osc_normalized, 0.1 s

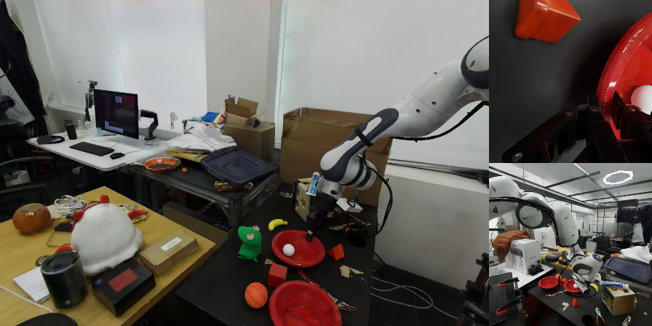R 619 -53 50, 0 42 -91, 0 91 42, 17. Camera 252 594 610, 70 -61 -37, -65 -76 2

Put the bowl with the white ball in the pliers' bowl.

[-0.001, 0.000, 0.068, 0.000, 0.000, 0.000, 1.00]
